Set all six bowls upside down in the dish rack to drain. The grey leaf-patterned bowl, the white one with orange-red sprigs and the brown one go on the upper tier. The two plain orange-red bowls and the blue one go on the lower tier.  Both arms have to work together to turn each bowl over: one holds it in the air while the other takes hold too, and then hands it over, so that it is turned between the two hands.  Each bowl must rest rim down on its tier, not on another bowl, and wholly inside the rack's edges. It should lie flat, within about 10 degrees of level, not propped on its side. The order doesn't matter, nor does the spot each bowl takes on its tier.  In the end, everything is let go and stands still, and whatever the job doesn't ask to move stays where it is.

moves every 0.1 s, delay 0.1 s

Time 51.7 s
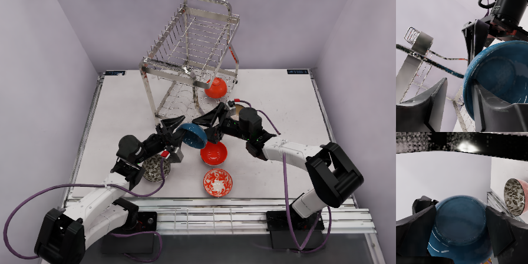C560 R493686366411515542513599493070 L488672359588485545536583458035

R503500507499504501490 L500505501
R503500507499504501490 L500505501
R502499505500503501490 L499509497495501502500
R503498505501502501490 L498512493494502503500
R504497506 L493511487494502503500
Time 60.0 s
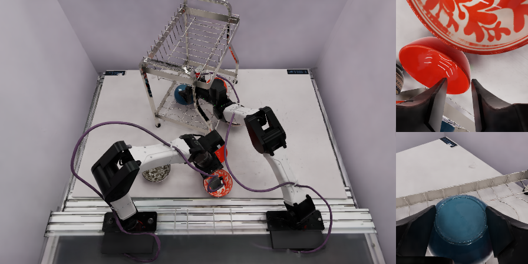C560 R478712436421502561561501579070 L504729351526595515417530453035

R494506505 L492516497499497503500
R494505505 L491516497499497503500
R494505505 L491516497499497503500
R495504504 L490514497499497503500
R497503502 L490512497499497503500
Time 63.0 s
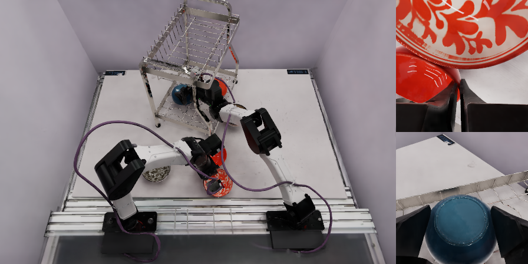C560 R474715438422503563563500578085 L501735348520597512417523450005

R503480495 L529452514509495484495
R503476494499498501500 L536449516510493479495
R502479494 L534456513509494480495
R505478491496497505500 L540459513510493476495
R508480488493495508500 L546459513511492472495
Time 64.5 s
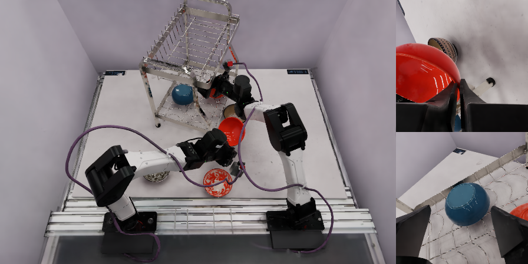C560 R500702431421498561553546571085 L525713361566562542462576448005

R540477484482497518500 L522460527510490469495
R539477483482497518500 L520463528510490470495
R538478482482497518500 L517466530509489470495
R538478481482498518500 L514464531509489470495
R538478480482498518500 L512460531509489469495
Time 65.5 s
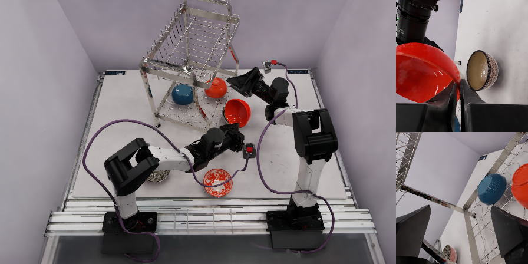C560 R530688420425492565527586542085 L536702375576519562512590458005

R537488477482500516500 L508451530511492469495
R536490478483500516500 L508449529511492469495
R526494483487500512500 L505451523510494473495
R522496485488499511500 L503453520510494475495
R519497486488499510500 L501457518509494476495
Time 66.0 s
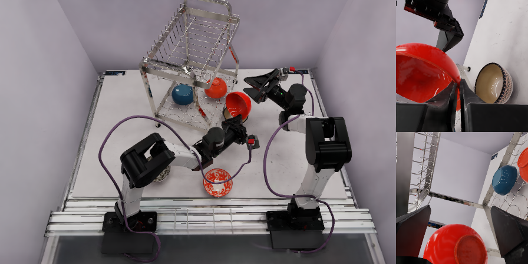C560 R543683413428490569512596526085 L540699383574501567532588464005

R519498485488499510500 L501458519509494477495
R519498487490499509500 L499462517508495479495
R516498489492499507500 L497464515508496481495
R513501491492499506500 L497465513507496482495
R512503492493500505500 L497466512507497483495
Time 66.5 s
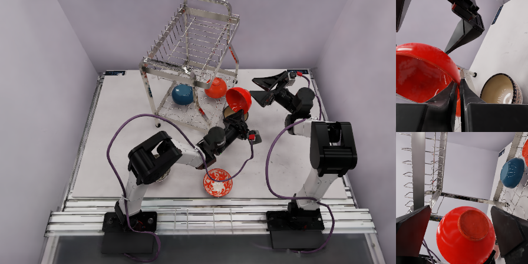C560 R549681408430490571503599517085 L541696387571489570543585470005

R511502493493500505500 L498468511506497484495
R512502494494500504500 L497470510506497484495
R512502494494500504500 L497471511506497485495
R510503495495500503500 L497471510506497485495
R507504496496500503500 L496472508506497487495
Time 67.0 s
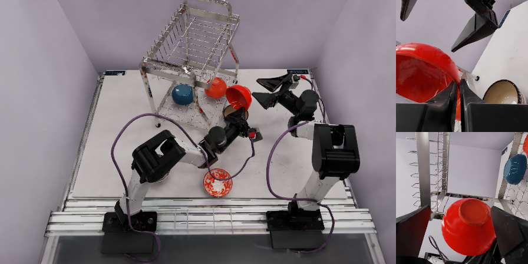C560 R552680406431490572498599512085 L542695389569484571548583472005

R505504497496499502500 L495471507505498488495
R505505498497499501500 L495471506505498488495
R505505499497499501500 L496472505505498489495
R505505499 L496472505505498489495
R504505500 L496474505505498490495
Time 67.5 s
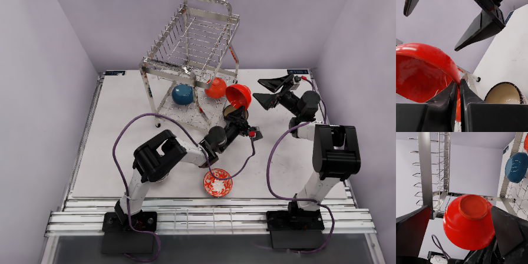C560 R553680406431490572497599511085 L542694390567481571551582473005

R502505500 L496482503504499492495
R500504500 L497490501502500495495
R500504500 L499497500
R500503501 L501502499
R500503501 L502504499
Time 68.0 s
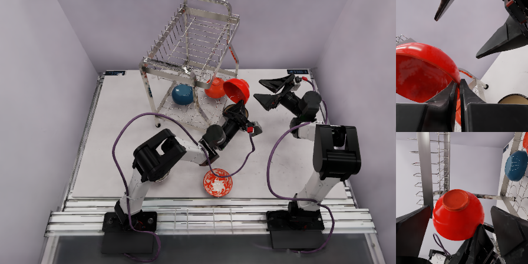C560 R553680405430491571496599509085 L540687392564472572559577478005

R500503502 L502504499
R500502502 L501503499
R500502502 L501502499
R500502501 L501502499
R500502501 L501502499
R500502501 L501502499
R500502501 L501502499
R500502501 L501502499
R500502501 L501502499
R500502501 L501502499
L501502499
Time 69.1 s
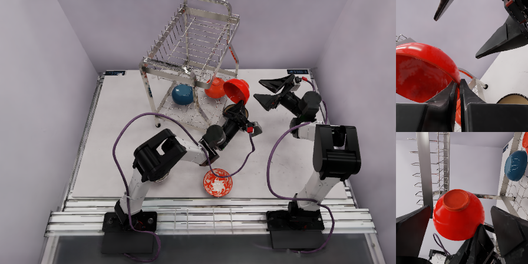C560 R553680405430491571496600509085 L540688392564472572559577478005

hold
hold
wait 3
R495498502501498499500
R490496505501496498500
R481493509502492497500
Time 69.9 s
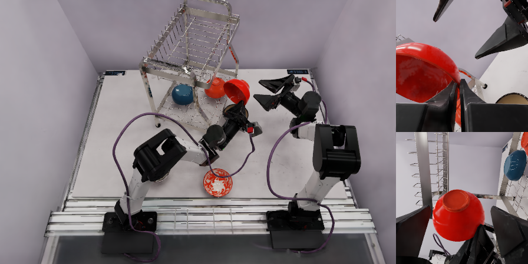C560 R553681405430492571496600508085 L541688392564473572559578477005

R474488511504490496500
R476489507504491496500
R476492503504491497500
R479494501503493497500
R480494502503493497500
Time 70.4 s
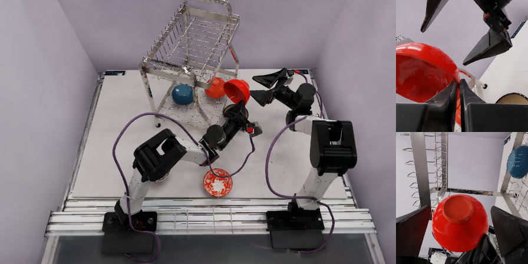C560 R547679409425492565498600509085 L541688392564473572559578477005

R482493502503495497500
R484493501503495498500
R485495499503497498500
R486496498503497499500
R486496497503498499500
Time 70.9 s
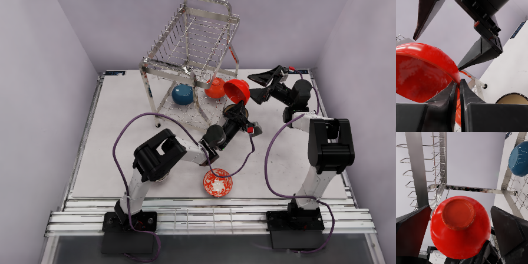C560 R543679409421493561499599510085 L541688392564473572559578477005

R486495496503498499500
R489495497
R492495498
R494495499
R495495500
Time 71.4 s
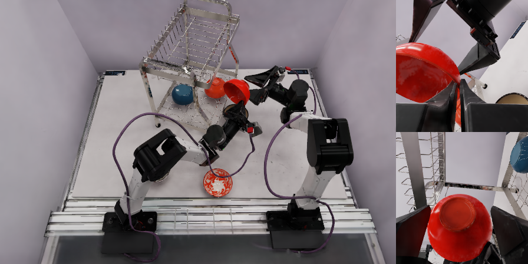C560 R540679408420493559499599510085 L541688392564473572559578477005

R496495500
R498495500
R500495501
R500495501
R500495500
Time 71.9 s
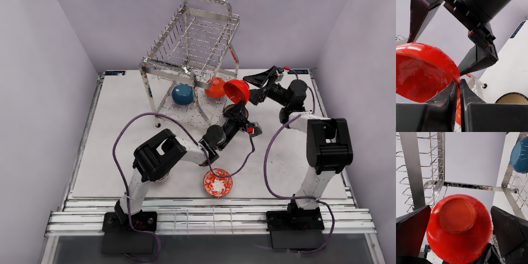C560 R539679408420493559500599511085 L541688392564473572558578477005

R500495500
R500495500
R500496499
R500496499
R500498499
R500498499
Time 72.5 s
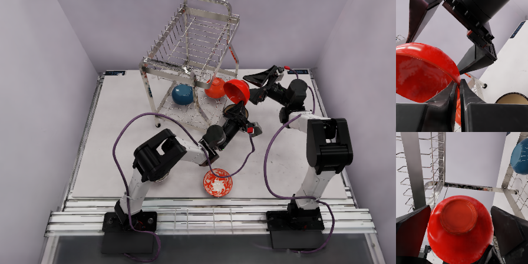C560 R539678409420493560500599512085 L541688392564473572558578477005

R500498499
R500498499
R500498499
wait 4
R500500500500500500460
R500500500500500500460
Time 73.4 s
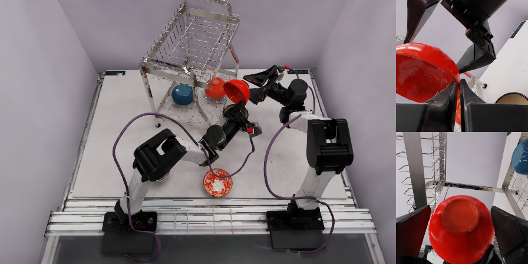C560 R539678409420493559500599512080 L541688392564473572558578477005

R500500500500500500460
R499501498500499500484
R499501498500499500485
R499501498500499500485
R499501498
R499501498
R499501498
R499501498
R499501498
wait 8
L500499500500500500531
L500499500500500500531
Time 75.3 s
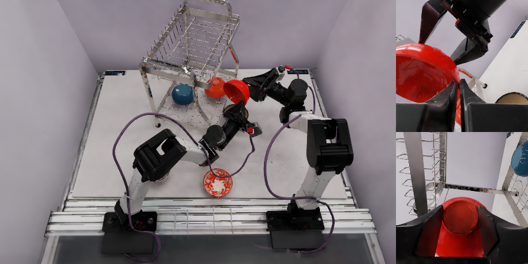C560 R539678409421492560500599512049 L541688392564473572558578477007

L500499500500500500527
R503499503
R504498505500504501490
R504498505500504501490
R503499505500503500490
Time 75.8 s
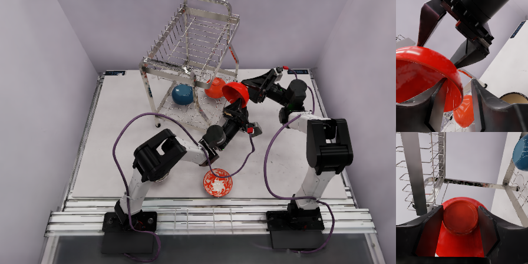C560 R538678407418493557500599513049 L541688392564473572558578477035

R504497505 L496496497501499498500
R504496505 L492493494503499496500
R505495507 L486498488501499496500
R507493509502501499490 L480504484499499496500
R509492512506501496490 L480512483491500496500
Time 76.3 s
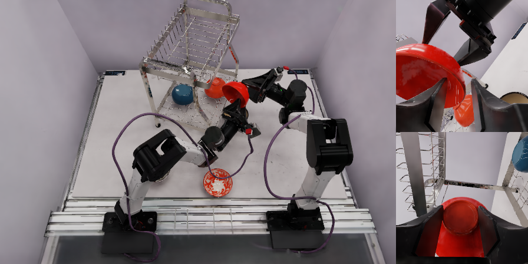C560 R538678408419493558500599513049 L539688390564472571559577478035

R511491516511502492490 L483515484483501494500
R509493515515502489490 L487499487479502489500
R506498512516501487490 L489486489477502485500
R502502509516500486490 L490477493476502483500
R500502508517500486490 L491478494475502483500
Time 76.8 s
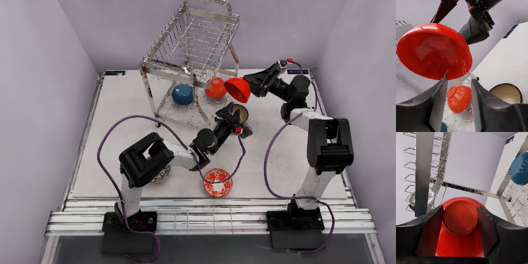C560 R539674410420490559508596527049 L532683385562475574567565466035

R499501508518500486490 L492483495474503484500
R498500507518500486490 L492486497474503484500
R496500506518499485490 L492484498474502483500
R495500505518499485490 L492478499475502482500
R494498504519498485490 L491471499475501481500
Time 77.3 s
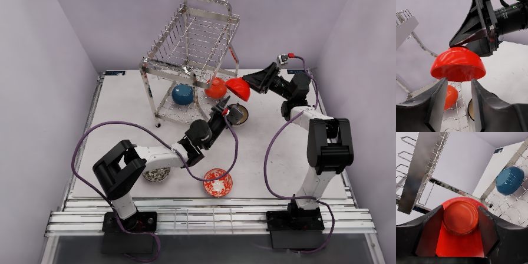C560 R540674412419490558522586546049 L528670381560478577578537450035

R493497503519498485490 L489469499475501481500
R492495502520498485490 L486470499475501481500
R493494502520498485490 L485473499475501482500
R493493501520498486490 L484476498475501482500
R493491501521498486490 L485477497475501482500
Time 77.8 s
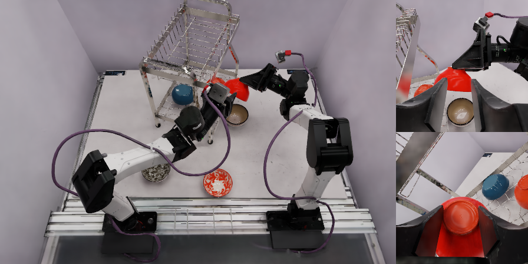C560 R538674413417491556533572561049 L524653379558480579581506442035

R493490501521498486490 L484477496475501482500
R493489501522498486490 L483475495475500482500
R493489501521498486490 L482475494475500482500
R493490501521498486490 L481475493475500482500
R493491501521498486490 L480477493475500482500
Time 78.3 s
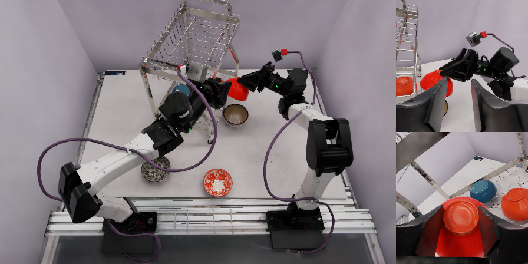C560 R536673413416491553542549576049 L517636374555484582576468443035

R493492501521498486490 L480478492475501482500
R494493501519498487490 L481480492477501483500
R494493501517497488490 L484484493480501486500
R495492501514497490490 L488488494483501488500
R496492500510498493490 L495498498487501494500
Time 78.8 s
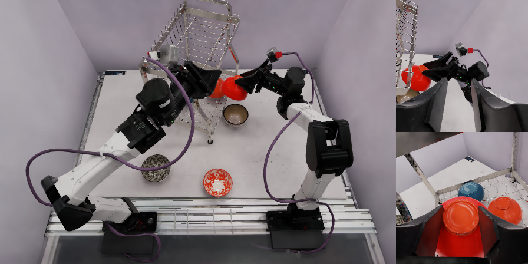C560 R534673413414492550547526584049 L508621369553488584563440451035

R496492499507498495490 L497500501490501496500
R496492499505498496490 L498500503493500498500
R496492499504498497490 L498497503495500498500
R496493500504498497490 L498494502497499498500
R497492500503498497490 L498494503
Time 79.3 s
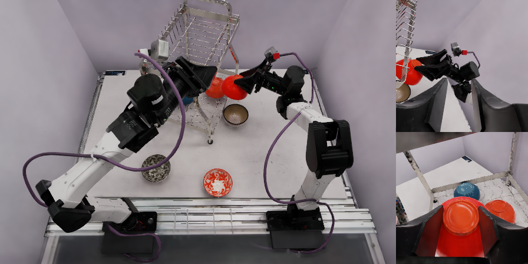C560 R533673413413492549547518586049 L506618367553490585558431456035

R497492500503498498490 L497494503498499499500
R497491499503498498490 L497494503
R496490499503498498490 L497494504499499499500
R496491499503498498490 L497496504
R497491499503498498490 L498499505
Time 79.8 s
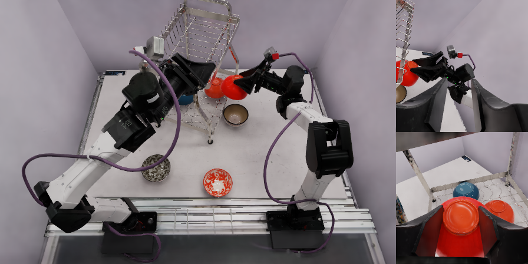C560 R533673413413493549547517586049 L504614367552489585556429456035

R498491500503498499490 L500500505
R498491500502498499490 L501501505
R498492500502498499490 L502502505
R498493500 L502502505
R499497499 L502503505
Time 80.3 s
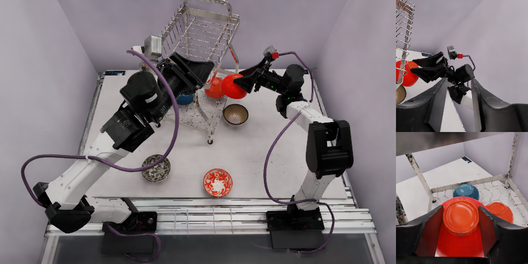C560 R532671413413492548547515587049 L504613366552488585555429456035

R499500499 L502503505
L503506505
L505507505
L504506503
L502503502
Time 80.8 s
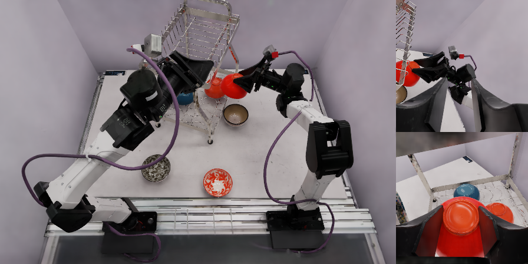C560 R532671412412493547546514588049 L503613367551489585556429457035

hold
L499497499
L499497499
L499497499
L499497499
L499497499
L499497499
L499498499
L499498499
hold
R500506503504502495490
R501513506507503490490
R495519507508503488490
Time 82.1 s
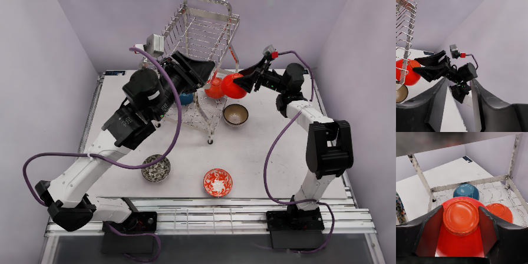C560 R532671412412493547546512588049 L504614368552490585557429458035

R489523507506503488490
R481528506504503490490
R476531506502502491490
R474535507501502493490
R474541509499502494490
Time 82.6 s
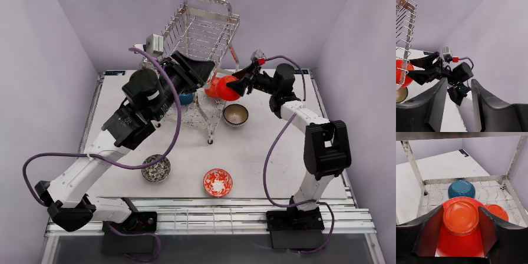C560 R524675412411499546546498589049 L504614368552490585556429457035

R473547511497502496490
R472550512496502497490
R471548510497502498490
R470544507498501498490
R470542505499500499490
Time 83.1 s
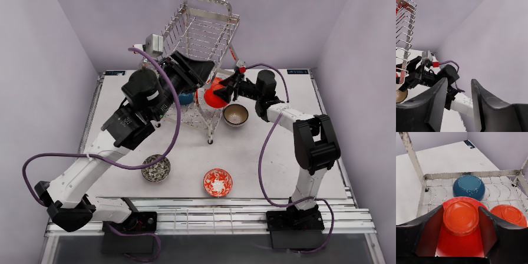C560 R512687412410504544544499590049 L504614368552490585556429457035

R471542504
R481534505
R486533505500501499490
R491531504
R493533504
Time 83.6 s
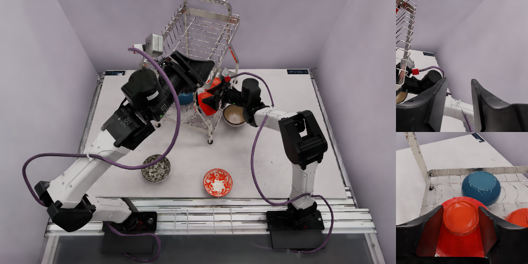C560 R501697410409506541541500591049 L504614368552490585556429457035

R494533503499501499490
R496534501
R498532499
R500530499498501498490
R502532499498501498490
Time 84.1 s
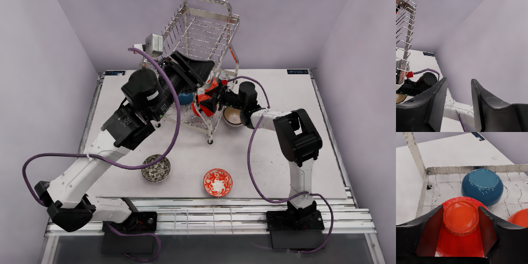C560 R499701411409505542542499591049 L504614368552490585556429457035

R502534498497501497490
R502537497496501497490
R502539496496501497490
R502536496496501497490
R503532497496501498490
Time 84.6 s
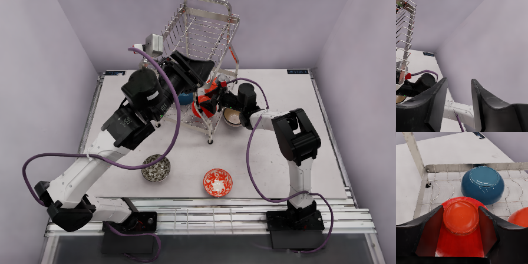C560 R499704411409506542542499591049 L504614368552490585556429457035

R503529498497501498490
R503527498497501498490
R503528498497501498490
R503528498496501498490
R503526498496501498490
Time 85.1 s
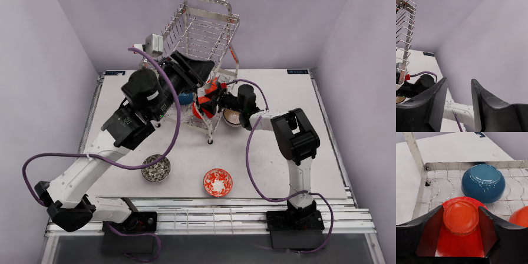C560 R499706411409506542542499591049 L504614368552490585556429457035

R502516499
R501503500
R500495501
R500494501
R500496500
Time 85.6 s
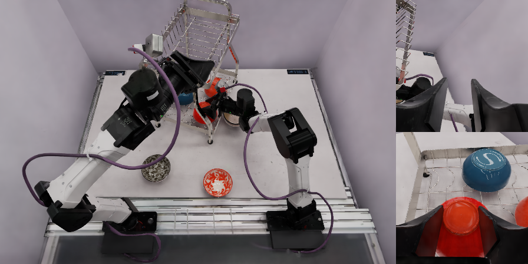C560 R500713410410510542543501590049 L504614368552490585556429457035

R500496500
R499496500
R500497500
R500497500
R500497500
R499497500
R499497500501499500537
R500497500501500500537
R500497500501500500532
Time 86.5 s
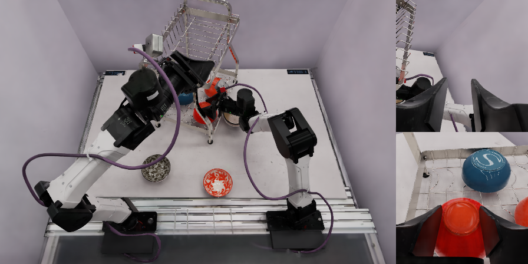C560 R500712410410509542543501590068 L504614368552490585556429457035

R500498500
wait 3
R501497497498499499500
R502495495496499498500
R506489494494500498500
R510485493492501497500
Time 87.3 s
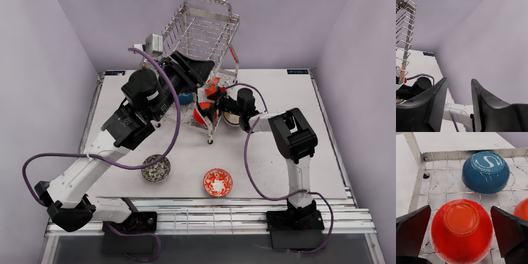C560 R500711410410509542543500590085 L504614368552490585556429457035

R520481489490503497500
R529479486488506496500
R538486483484509496500
R542496480481512495500
R539507475477513494500
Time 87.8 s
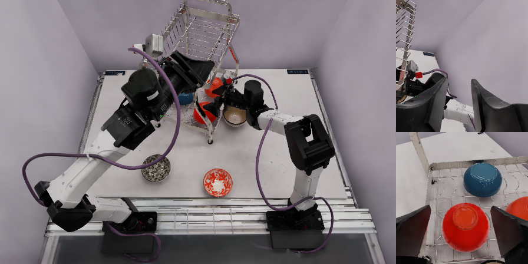C560 R506695406412511545546502589085 L504614368552490585556429457035

R535516470474515493500
R528519465473515493500
R522519462474515492500
R513522459475514492500
R505526457475513492500
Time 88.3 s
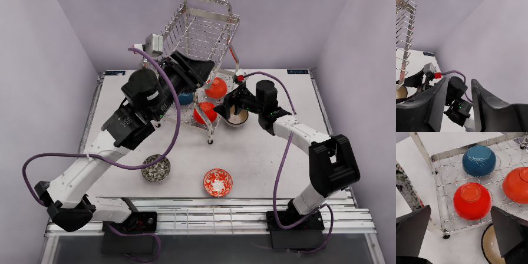C560 R516690397419522555558512581085 L504614368552490585556429457035

R497531456475512492500
R494534459476512492500
R492535461477512492500
R491536462478512491500
R490536464479511491500
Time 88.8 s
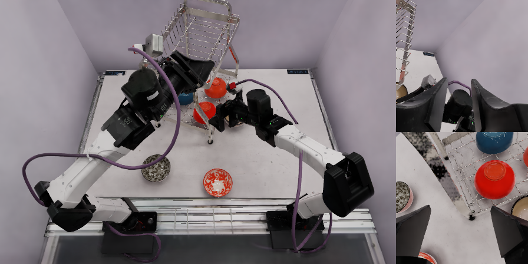C560 R512689381426536557566521572085 L504614368552490585556429457035

R489535466480511491500
R486533469481511491500
R483529472482511491500
R480526475483511492500
R477526479484511492500
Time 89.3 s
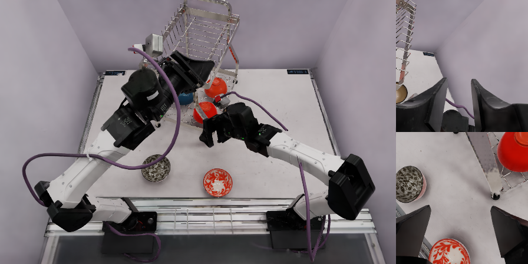C560 R504697366433552553572527564085 L504614368552490585556429457035

R476531481484511491500
R475534481483511490500
R474533484484511490500
R473532486484511490500
R472533488485510490500
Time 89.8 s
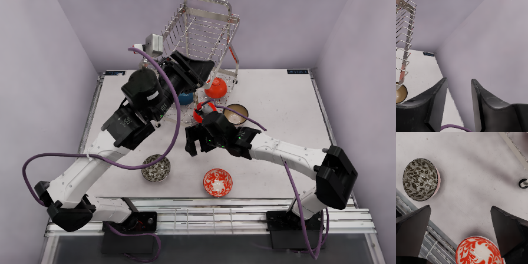C560 R491702356440564549578531555085 L504614368552490585556429457035

R471535490486510490500
R471538492486509490500
R473538493487509490500
R484532496489508491500
R488530497491508491500
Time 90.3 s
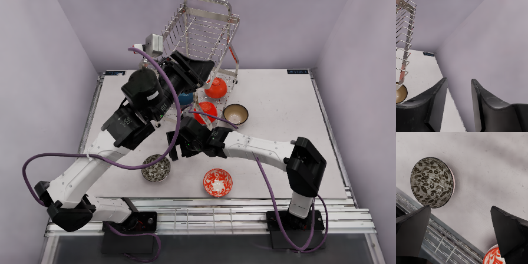C560 R476710352447573543583533546085 L504614368552490585556429457035

R491528498492508491500
R488527499492507492500
R491529497493506492500
R495530497493505492500
R498527498494505492500
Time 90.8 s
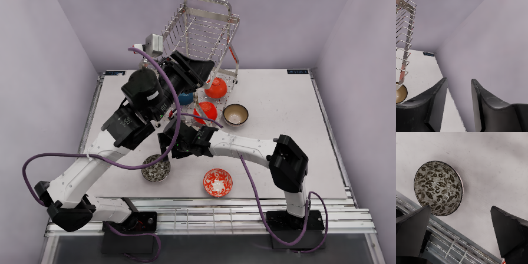C560 R470714352451578540586533540085 L504614368552490585556429457035

R497523499495505493500
R497523499495505493500
R498523499495504493500
R498524499495504493500
R500524499496504493500
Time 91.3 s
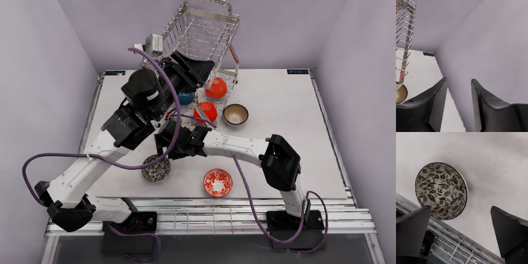C560 R466716352453579539587533537085 L504614368552490585556429457035

R502522499496504493500
R504521498497503494500
R505519499497503494500
R505519499497503494500
R505519499498503494500
